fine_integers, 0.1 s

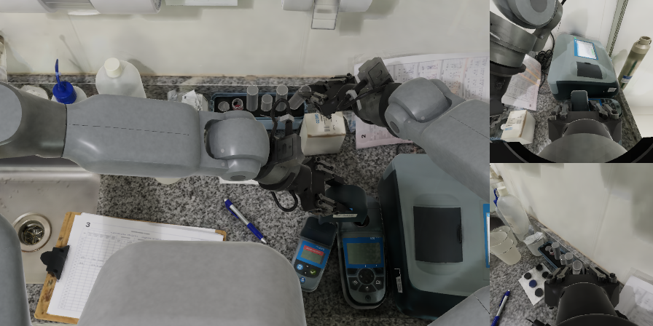R 600 -184 156, 50 52 -70, 71 -70 -1, 24. L 365 -248 180, 0 -71 -71, -100 -1 1, 41. Camera -6 -72 1183, 40 1 -92, 2 -100 0
60039,-18363,15638,-24370,-10182,-10251,2383,36510,-24825,18021,17742,-17465,7240,4092

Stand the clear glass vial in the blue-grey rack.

60135,-18367,15330,-24377,-10199,-10299,1340,37100,-26273,17750,17795,-17423,7314,3230
